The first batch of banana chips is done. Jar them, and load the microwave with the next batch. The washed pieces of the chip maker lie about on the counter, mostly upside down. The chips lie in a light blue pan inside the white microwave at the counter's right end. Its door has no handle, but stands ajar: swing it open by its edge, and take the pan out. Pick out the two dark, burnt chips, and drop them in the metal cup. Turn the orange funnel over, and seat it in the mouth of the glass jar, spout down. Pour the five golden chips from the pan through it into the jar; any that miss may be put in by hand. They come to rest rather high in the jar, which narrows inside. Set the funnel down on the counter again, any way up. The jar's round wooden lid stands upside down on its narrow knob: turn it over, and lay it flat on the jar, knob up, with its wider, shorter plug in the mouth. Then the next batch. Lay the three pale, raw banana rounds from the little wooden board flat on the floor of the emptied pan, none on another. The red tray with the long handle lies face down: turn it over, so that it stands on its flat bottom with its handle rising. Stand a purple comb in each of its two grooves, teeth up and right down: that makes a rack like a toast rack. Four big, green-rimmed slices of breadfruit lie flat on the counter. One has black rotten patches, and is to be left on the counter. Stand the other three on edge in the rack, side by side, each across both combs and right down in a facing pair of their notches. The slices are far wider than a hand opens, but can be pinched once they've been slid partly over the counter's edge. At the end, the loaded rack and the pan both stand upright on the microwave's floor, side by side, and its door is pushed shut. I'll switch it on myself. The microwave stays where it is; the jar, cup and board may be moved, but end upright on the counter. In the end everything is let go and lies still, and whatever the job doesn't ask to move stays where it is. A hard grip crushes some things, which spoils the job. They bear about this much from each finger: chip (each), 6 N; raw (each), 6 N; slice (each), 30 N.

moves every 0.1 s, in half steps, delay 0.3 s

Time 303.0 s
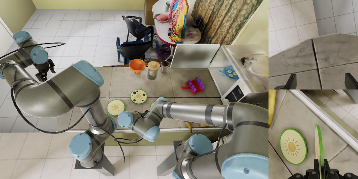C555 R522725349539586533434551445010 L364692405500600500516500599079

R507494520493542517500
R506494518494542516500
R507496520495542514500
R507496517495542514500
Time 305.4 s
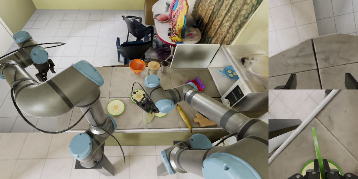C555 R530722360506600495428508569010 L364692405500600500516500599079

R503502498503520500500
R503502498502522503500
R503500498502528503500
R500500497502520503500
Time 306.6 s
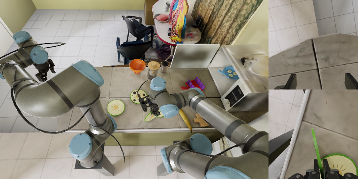C555 R532721359501600500464500593010 L364692405500600500516500599079

hold
R500500500500500500495
R500500500500500500495
R500500500500500500495
hold
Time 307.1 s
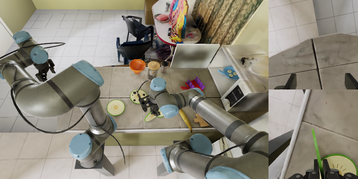C555 R532721359500600500464500593010 L364692405500600500516500599079

hold
hold
R500488500
R500476500
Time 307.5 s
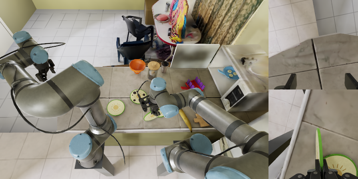C555 R532721359500600500464500593006 L364692405500600500516500599079

R500466500
R501474502
R500486503
R498496501
hold
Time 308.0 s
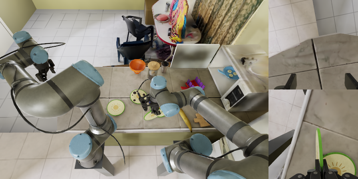C555 R532718358500600500464500593006 L364692405500600500516500599079

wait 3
R503494515
R515482556
R539466612
R570454666
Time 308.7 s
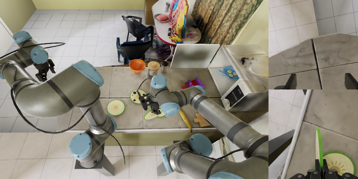C555 R532717359500600500464500593006 L364692405500600500516500599079

R612448703
R657448725
R704454728
R643474641
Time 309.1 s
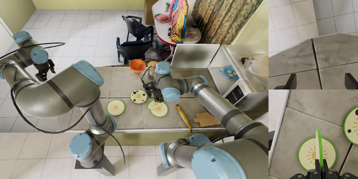C555 R541710381500600500464500593006 L364692405500600500516500599079

R664482626
R700484620
R679486605
R670494572
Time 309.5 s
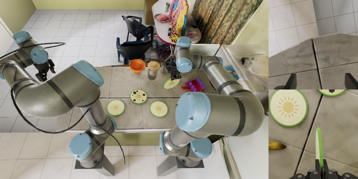C555 R570703416500600500464500593006 L364692405500600500516500599079

R674498560
R707498565
R631504531
R559502510
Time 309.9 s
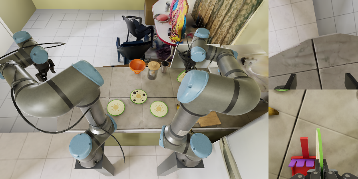C555 R603700433500600500463500593006 L364692405500600500516500599079

R513502501
hold
hold
hold
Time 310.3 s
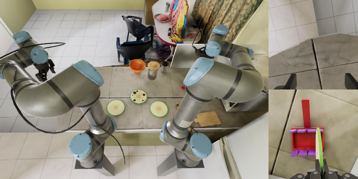C555 R625700440500600500464500593006 L364692405500600500516500599079

R497512500
R494524499
R492532499
R492532499
R492530499
R493528497
R493522497
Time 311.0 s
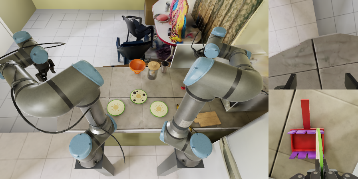C555 R624704439500600500463500593006 L364692405500600500516500599079

R496520498
R497520500
R500520500
R500518500
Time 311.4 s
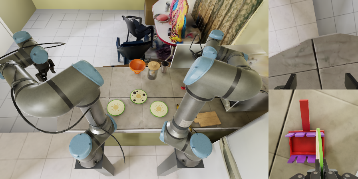C555 R623708439500600500463500593006 L364692405500600500516500599079

R500516500
R500514500
R500514500
R499512498
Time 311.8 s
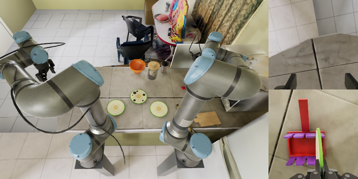C555 R623712439500600500463500593006 L364692405500600500516500599079

R499512498
R499510498
R500510500
R500508500
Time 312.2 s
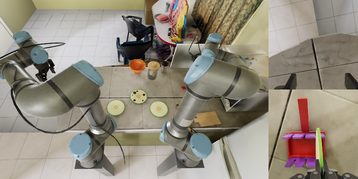C555 R623714439500600500463500593006 L364692405500600500516500599079

R500508500
R499508498
R499508498
R499508498
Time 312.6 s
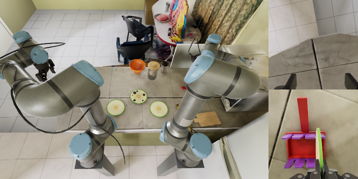C555 R623715439500600500463500593006 L364692405500600500516500599079

R500508500
R499508498
R500506500
R499506498
